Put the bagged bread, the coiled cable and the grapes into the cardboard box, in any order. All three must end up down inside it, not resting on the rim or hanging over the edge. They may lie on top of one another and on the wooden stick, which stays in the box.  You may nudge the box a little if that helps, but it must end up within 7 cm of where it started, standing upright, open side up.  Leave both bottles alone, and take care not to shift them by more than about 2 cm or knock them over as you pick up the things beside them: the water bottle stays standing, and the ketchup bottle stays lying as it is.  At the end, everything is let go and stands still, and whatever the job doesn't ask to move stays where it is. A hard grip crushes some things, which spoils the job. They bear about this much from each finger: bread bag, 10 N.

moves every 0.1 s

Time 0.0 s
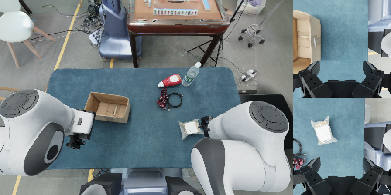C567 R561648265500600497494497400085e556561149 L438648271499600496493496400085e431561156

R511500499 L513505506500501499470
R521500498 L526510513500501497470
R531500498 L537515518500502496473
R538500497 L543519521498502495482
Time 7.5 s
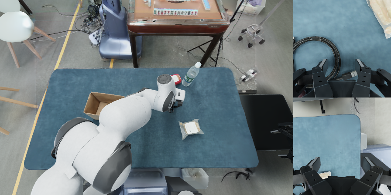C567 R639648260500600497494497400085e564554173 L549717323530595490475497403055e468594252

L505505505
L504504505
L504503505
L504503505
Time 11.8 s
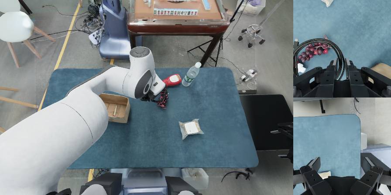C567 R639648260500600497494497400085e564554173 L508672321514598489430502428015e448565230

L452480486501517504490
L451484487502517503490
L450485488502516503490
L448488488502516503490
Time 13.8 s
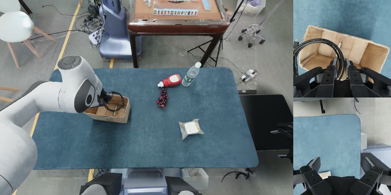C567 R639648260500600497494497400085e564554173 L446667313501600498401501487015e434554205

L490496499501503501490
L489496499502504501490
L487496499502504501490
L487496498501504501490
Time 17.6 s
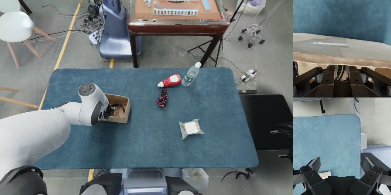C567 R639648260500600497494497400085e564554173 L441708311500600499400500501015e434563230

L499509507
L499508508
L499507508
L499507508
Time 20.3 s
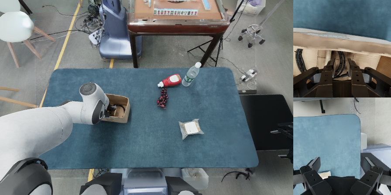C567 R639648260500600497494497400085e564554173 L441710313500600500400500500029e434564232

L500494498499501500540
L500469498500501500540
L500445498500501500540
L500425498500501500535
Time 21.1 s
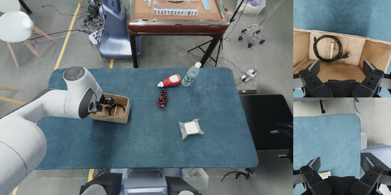C567 R639648260500600497494497400085e564554173 L441676313498600501400498499085e434555210

L539460492499485498500
L549483490499480497500
L553498490498479497500
L554506491498480497500
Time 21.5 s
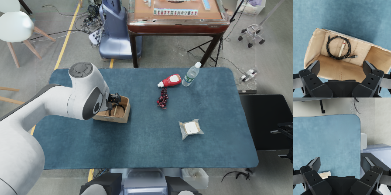C567 R639648260500600497494497400085e564554173 L453668310498600502402498481085e436554203

L553508491498481497500
L552510491498481497500
L551512492498481497500
L551514493498481497500
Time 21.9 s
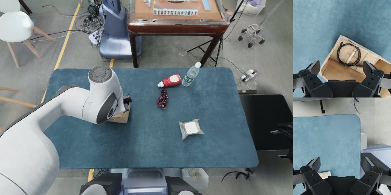C567 R639648260500600497494497400085e564554173 L466669307498600501406498465085e437554203

L552515494499481497500
L554516496499480497500
L555516498499481497500
L555516499499481497500
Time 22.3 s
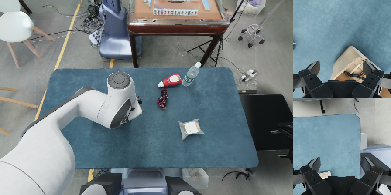C567 R639648260500600497494497400085e564554173 L480672302498600501415498447085e440555205

L555517500499482497500
L554517501500482497500
L554518501500482498500
L553518500500483498500
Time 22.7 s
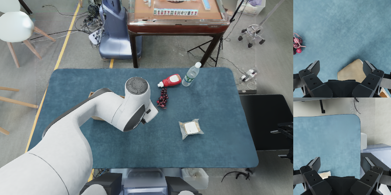C567 R639648260500600497494497400085e564554173 L495676299499600500429499430085e443556209

L553518501499483498500
L554518501499483498500
L554518501499483498500
L555518501500483499500
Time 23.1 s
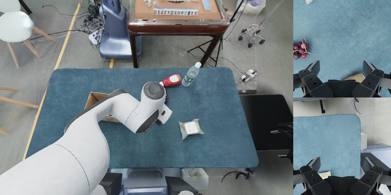C567 R639648260500600497494497400085e564554173 L507679297499600500441500420085e446558214

L556518500500483499500
L556519500500483498500
L556519500499483498500
L556519500499483498500
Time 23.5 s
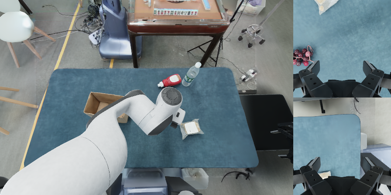C567 R639648260500600497494497400085e564554173 L523683294498600501458500409085e452561220

L556519500499483498500
L556519500499483498500
L556519499499483498500
L556520499499483499500
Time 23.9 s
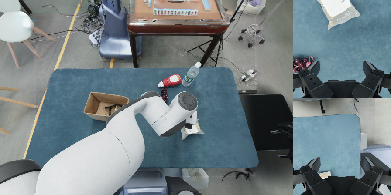C567 R639648260500600497494497400085e564554173 L537686291499600501475501403085e458565225

L555520500499483499500
L555520500498482499500
L555520499498482500500
L553519499498483500500
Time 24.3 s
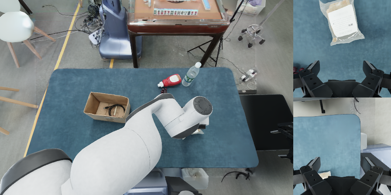C567 R639648260500600497494497400085e564554173 L552690288500600501493501400085e465570228

L540516502498488500500
L536515503499489500500
L532514504499490500500
L530513503499490500500
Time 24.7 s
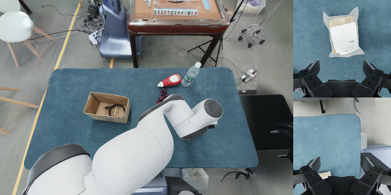C567 R639648260500600497494497400085e564554173 L561692287501600501505501400085e471575230

L529512502498492501500
L526511502498493501500
L523510503499494500500
L520510503499495500500
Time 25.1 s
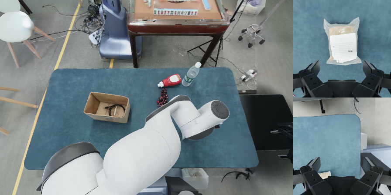C567 R639648260500600497494497400085e564554173 L566694286500600501512501401085e475578231

L517510503499496500500
L516509503499497500500
L516509503499497500500
L516509503499497501500
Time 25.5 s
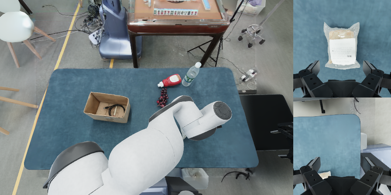C567 R639648260500600497494497400085e564554173 L569695286501600501516501401085e476579232

L514508503
L512508503
L509507504
L507507504
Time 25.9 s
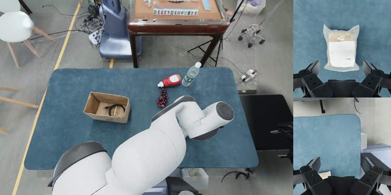C567 R639648260500600497494497400085e564554173 L571695286500600501517501401085e478580232

L507506504
L506506503
L505504502
L503502501
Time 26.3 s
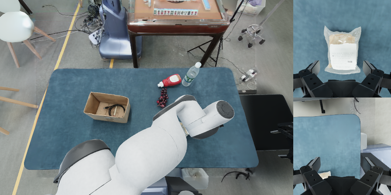C567 R639648260500600497494497400085e564554173 L572697287500600500518500402085e479582233

hold
hold
L500498499
L499499498
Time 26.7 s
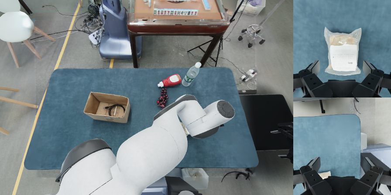C567 R639648260500600497494497400085e564554173 L573697287499600500517500402085e479583233

L499499498
L499499498
L498499499
L498499499
L498499499
L498499499
L499513498
L499527498
L500526499
L502532500
L504532502
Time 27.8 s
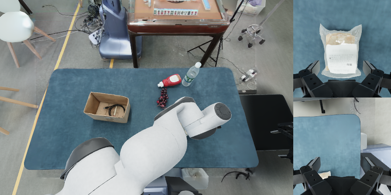C567 R639648260500600497494497400085e564554173 L572703286498600499517499401085e481585235

L504531503
L504527504
L504523504
L505519505
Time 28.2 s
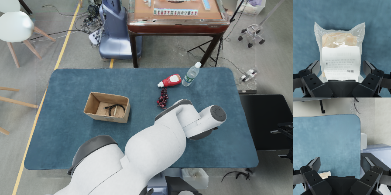C567 R639648260500600497494497400085e564554173 L571710285498600498516499401085e482588236

L505516505
L505515505
L505515505
L505514505
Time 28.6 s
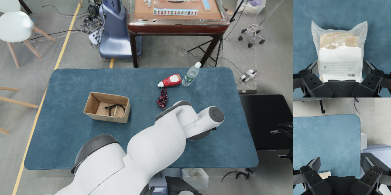C567 R639648260500600497494497400085e564554173 L571714285498600498516499401085e483590237

L506513505
L506512505
L506510505
L506508506
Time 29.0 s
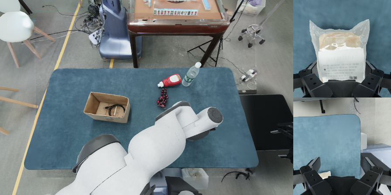C567 R639648260500600497494497400085e564554173 L571715285498600498516499401085e484591237

L506507506
L506506506
L506505506
L506505506
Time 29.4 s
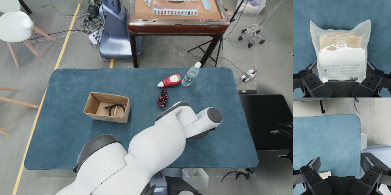C567 R639648260500600497494497400085e564554173 L571716285499600499516499401085e484591237

L505505505
L504504503
L503502502
hold
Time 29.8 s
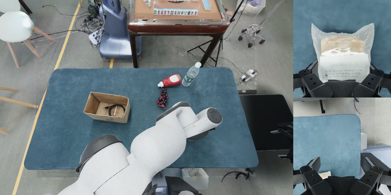C567 R639648260500600497494497400085e564554173 L573717286500600500517500401085e485592237

hold
hold
hold
hold
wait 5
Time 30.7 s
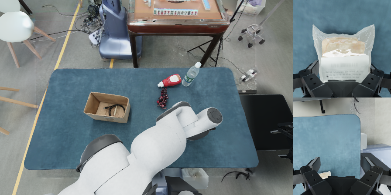C567 R639648260500600497494497400085e564554173 L573717287500600500517500402085e485593237

L499499499499501500480
L499499499499501500480
L499499499499501500483
L499500499499501500491
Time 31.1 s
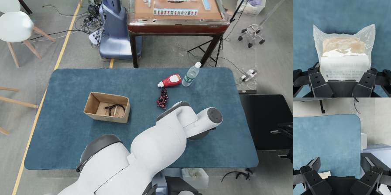C567 R639648260500600497494497400085e564554173 L573717287500600501517501402065e485592237

L498501499
L498501498
L498501498
L498501498
L498501498
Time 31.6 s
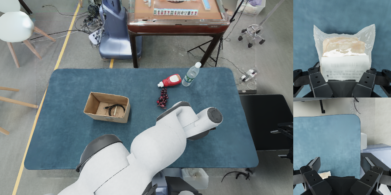C567 R639648260500600497494497400085e564554173 L573717287500600500517500401065e485592237

L498501498
L498501498
L498479499
L498456499
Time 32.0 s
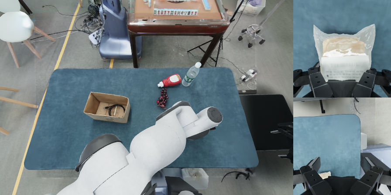C567 R639648260500600497494497400085e564554173 L573717287500600500516500401065e484592238

L488435502
L479419505
L462418507
L447424507
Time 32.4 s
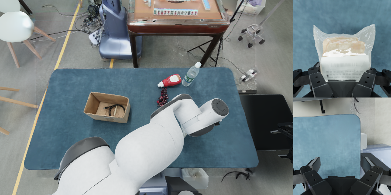C567 R639648260500600497494497400085e564554173 L567697290499600500516500401065e477582234

L450444503
L460461499
L476478494
L490489491
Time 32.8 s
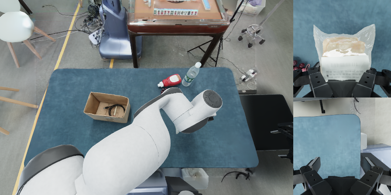C567 R639648260500600497494497400085e564554173 L556686292498600500516500401065e469573230

L498493492
L501494494
L502493497
L502492498
